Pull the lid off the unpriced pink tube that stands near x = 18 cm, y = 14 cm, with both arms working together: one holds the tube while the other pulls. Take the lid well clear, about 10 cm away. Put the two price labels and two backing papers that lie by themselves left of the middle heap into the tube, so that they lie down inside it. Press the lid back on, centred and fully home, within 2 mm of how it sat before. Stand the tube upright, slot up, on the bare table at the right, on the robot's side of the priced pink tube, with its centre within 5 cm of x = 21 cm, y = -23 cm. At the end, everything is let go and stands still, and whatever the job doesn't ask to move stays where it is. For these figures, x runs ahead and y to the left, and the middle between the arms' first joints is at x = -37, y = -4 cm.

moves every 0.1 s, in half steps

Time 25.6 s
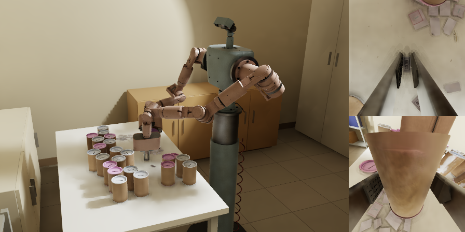C520 R469707710511537408405478480070e512676833 L463725688492591540598500520015e535637633

L500458500500496500500
L499424497500492500500
L499396497499490502500
L500378500499488502500
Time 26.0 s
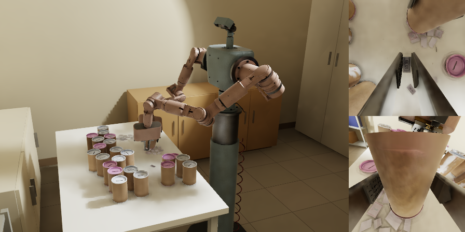C520 R469707710511537408405478480070e512676833 L464708689490591540596499527015e536637627

L501370503499486502500
L509394527500470504500
L518424549500454504500e510528512
L531464565499446502500e517548545
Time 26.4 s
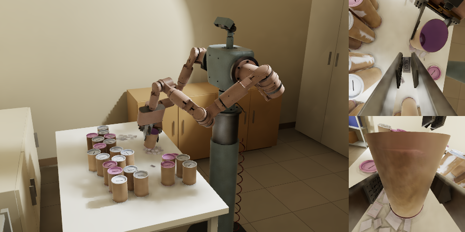C520 R469707710511537408405478480070e512676833 L466688694478591534584500555015e536637626

L535486577499440502500
L532502580501448503500
L526514574501454503500
L507544554501476503500
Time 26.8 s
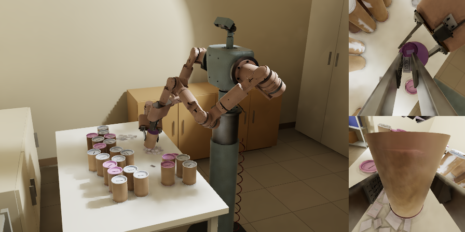C520 R469707710511537408405478480070e512676833 L471689710465590525558500582015e540645640

L490570537
L481582521e523530534
L478582518e517520530
L484566515
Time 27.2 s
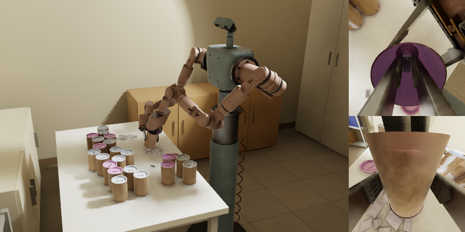C520 R469707710511537408405478480070e512676833 L468704714465590524557500582015e543650645

L488548508
L494524504498500499514
L499506502498500499511
hold
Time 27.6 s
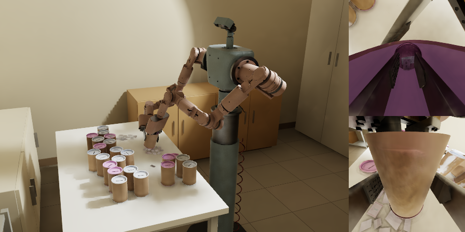C520 R469707710511537408405478480070e512676833 L466710714465591523557501582026e543650646

hold
hold
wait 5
L506480496
L510462491
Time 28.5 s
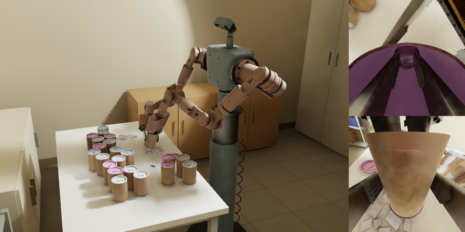C520 R469707710511537408405478480070e512676833 L466709715465591523557501582026e543650646

L516430487
L524406481e496494499
L530412464500488496500e499498504
L538430450500476489500
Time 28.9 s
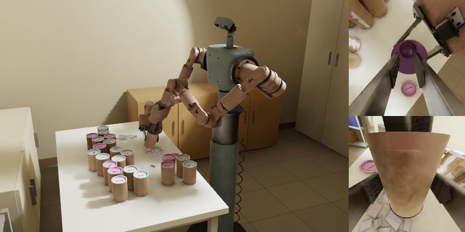C520 R469707710511537408405478480070e512676833 L472692710466591522554500584026e542648645

L538472433500460483500
L539510420498446478500
L541528419497444473500
L539528420497444473500
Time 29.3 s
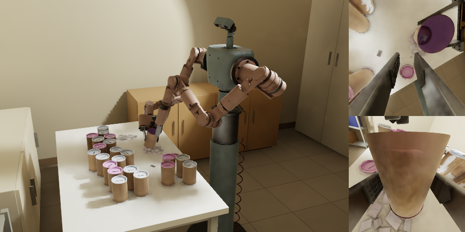C520 R469707710511537408405478480070e512676833 L481691693477597509514494599026e543649644

L533534429497442473506
L530540438499442474506e499500487
L527566446497454480507e509514476
L525596450496464483505
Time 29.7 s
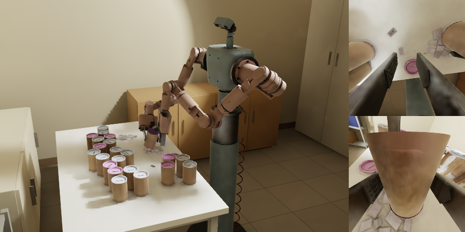C520 R469707710511537408405478480070e512676833 L487703681492600502474496597035e544651642

L515606471499472487500
L506610489500478489500
L503582497499484491500
L503552499500490494500e498498495
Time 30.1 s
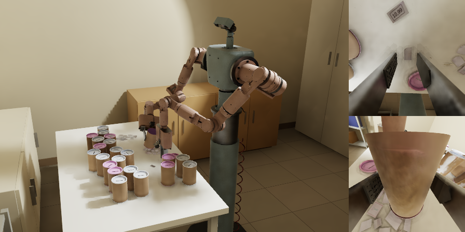C520 R469707710511537408405478480070e512676833 L489723678500600501460499591036e548656642

L502524501e495496490
L501506496
hold
hold
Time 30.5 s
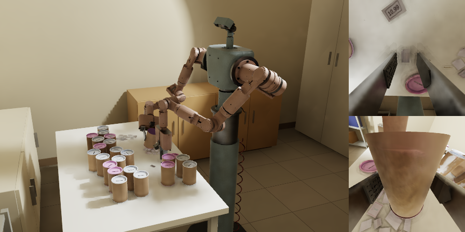C520 R469707710511537408405478480070e512676833 L489724678500600501459499591036e547655641

hold
L499502497
L499504497
L501504496498500499500
L501504496
L499504497
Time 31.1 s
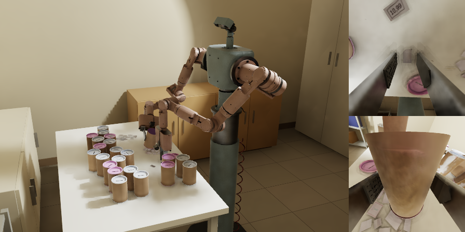C520 R469707710511537408405478480070e512676833 L489725678500600500458500591036e547655641

L499504497e495494492
L498504499e495494492
L499504497
L500506500
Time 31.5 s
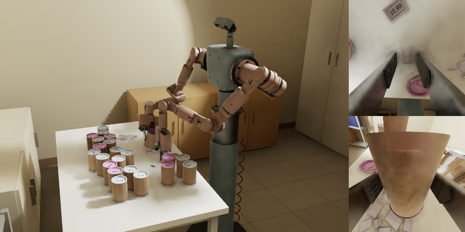C520 R469707710511537408405478480070e512676833 L489726677500600500459500591036e547655640

L500504500
L500502500
L500504500
L498506499
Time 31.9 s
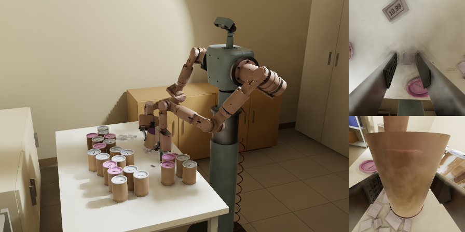C520 R469707710511537408405478480070e512676833 L489726677500600500459500591036e547655640

L498506499
L500504500
L500504500
L500504500
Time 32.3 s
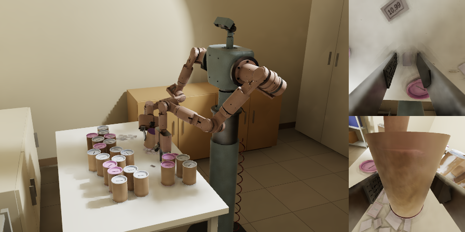C520 R469707710511537408405478480070e512676833 L488727678500600500458500591036e547655640

L500506500
L498506499
L500500500
L500500500
L501500498
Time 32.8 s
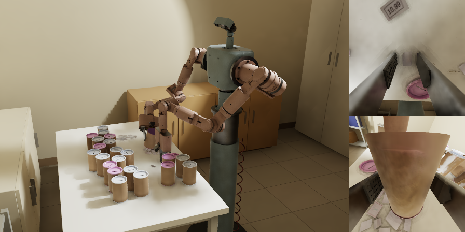C520 R469707710511537408405478480070e512676833 L488727678500600500459500591036e547655640

hold
hold
L500500500500500500474
L500502500500500500474
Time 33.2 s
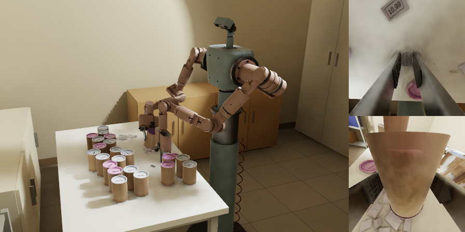C520 R469707710511537408405478480070e512676833 L488727677500600500459500591021e547655640

L500502500500500500490
L501502498500500500495
L500502500500500500495
L500500500500500500495
L500480500499504502504
L500462500499506502500
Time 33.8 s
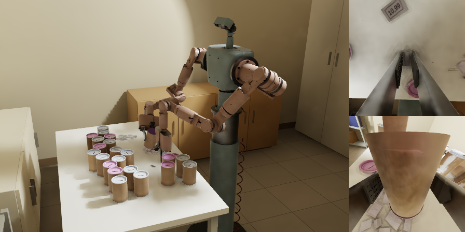C520 R469707710511537408405478480070e512676833 L489726678499600500459499591016e547655639

L498428499500512506500
L498400499501518509500
L489384517502524511500
L482382532501526513500
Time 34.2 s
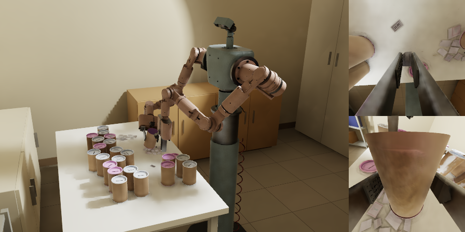C520 R469707710511537408405478480070e512676833 L488706679493600501473497596016e544651637

L475410544501540520500
L473440554502554524500
L472458564503558527500
L467466571503558527500
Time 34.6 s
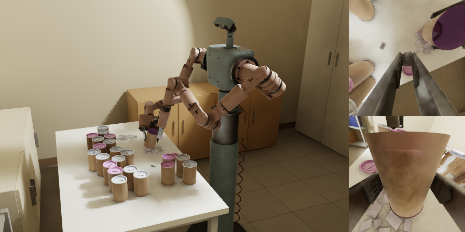C520 R469707710511537408405478480070e512676833 L482692692477597509514494599016e540646638

L464470578501556526500
L461472581503556527500e496494518
L465490570502548522500e504506518
L469506561502538518500
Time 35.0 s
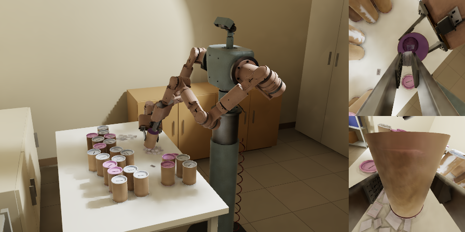C520 R469707710511537408405478480070e512676833 L474689707466592521552500585016e540645640

L474540541501520509500
L474566524
L478576519e526536538
L479578516e531538544
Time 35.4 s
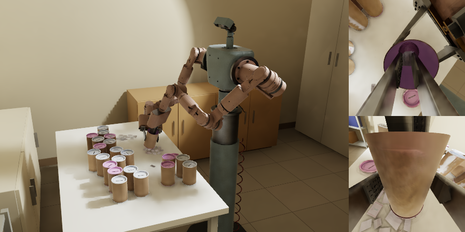C520 R469707710511537408405478480070e512676833 L468702712465591523557502582016e542649643

L485564516
L489546511
L494522504500500500514
L499504502500500500510
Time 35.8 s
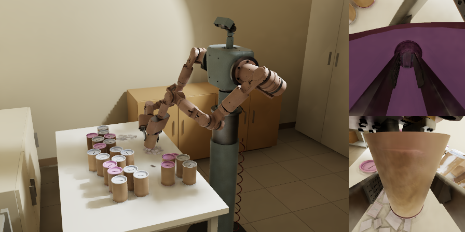C520 R469707710511537408405478480070e512676833 L467711714465591523556501583025e544651646

hold
hold
hold
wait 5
L506480496
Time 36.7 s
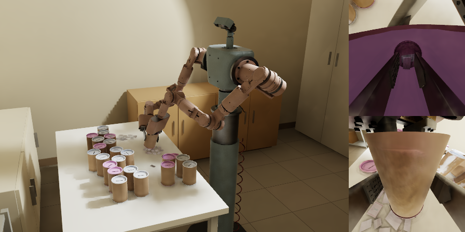C520 R469707710511537408405478480070e512676833 L467710714465591523556501583026e544651646

L510460491
L518426486
L526400482e494490498
L524414447496502494500e488482487
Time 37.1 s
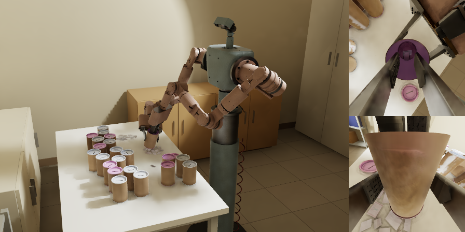C520 R469707710511537408405478480070e512676833 L472694710466591523557500582026e542649644

L521440412492502486500
L509476386486502480500
L501512368483502477500
L499534367482502474500
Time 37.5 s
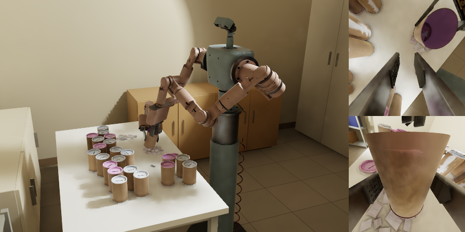C520 R469707710511537408405478480070e512676833 L474691687481597514560500580026e538642636

L500544370479502471500
L501576396483502477506
L499600423489500485506
L503614458492500488506
